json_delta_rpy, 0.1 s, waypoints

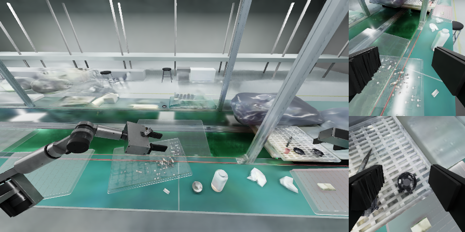R 709 -776 180, 52 -33 -79, -53 -85 1, 65. L 678 60 224, 29 -80 -53, -94 -35 0, 72. Base. Camera 292 -1 639, 82 0 -57, 0 -100 0

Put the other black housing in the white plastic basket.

{"right": {"position": {"x": -9.9, "y": 7.7, "z": 25.5}, "rotation": {"roll": 0.0, "pitch": 0.5, "yaw": 0.1}, "grip": 0.89}, "left": {"position": {"x": 0.0, "y": -0.6, "z": 0.1}, "rotation": {"roll": -0.7, "pitch": 0.0, "yaw": -0.2}}, "base": {"forward": 0.1, "left": 0.0, "turn_left": -0.1}}
